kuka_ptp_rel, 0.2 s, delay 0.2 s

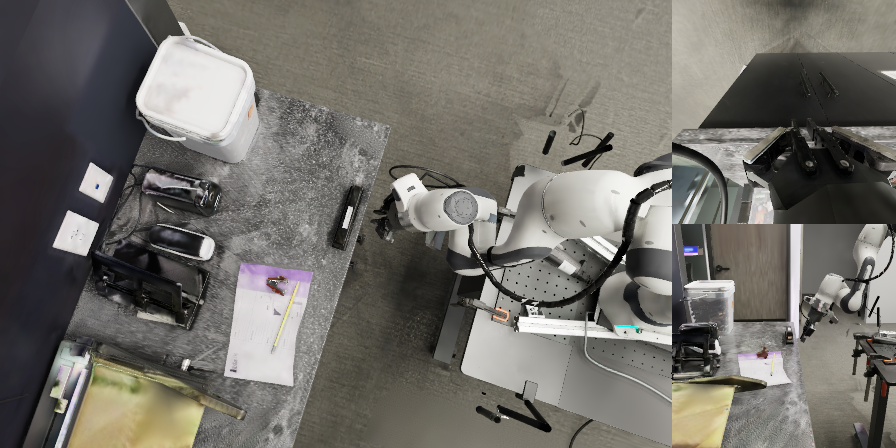R joints -4 35 3 -123 -18 183 12, 660 21 -11, 42 2 -91, -6 100 0, 18. Camera 676 287 1235, 6 -17 -98, -94 -35 0

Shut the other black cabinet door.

PTP_REL {A1 -2.61, A2 -3.87, A3 3.38, A4 0.27, A5 2.69, A6 -8.14, A7 -1.94}
GRIP(76.2)
